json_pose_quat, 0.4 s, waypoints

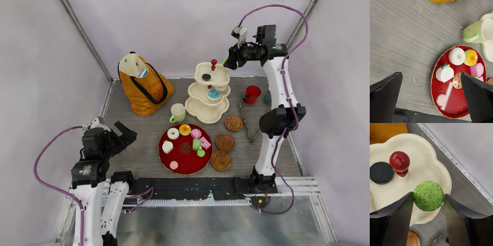R 529 -187 325, 59 65 -47, 76 -65 4, 43. L 175 289 217, 80 1 -60, 36 -81 47, 86. Camera -116 16 854, 50 2 -87, -1 -100 -2
{"right": {"position": [0.529, -0.187, 0.325], "rotation": [0.197, -0.775, -0.367, -0.476], "gripper": 0.043}, "left": {"position": [0.175, 0.289, 0.217], "rotation": [0.135, 0.849, 0.281, 0.427], "gripper": 0.086}}

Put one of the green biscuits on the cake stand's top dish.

{"right": {"position": [0.539, -0.174, 0.286], "rotation": [0.209, -0.787, -0.362, -0.454], "gripper": 0.028}, "left": {"rotation": [0.135, 0.849, 0.280, 0.428]}}
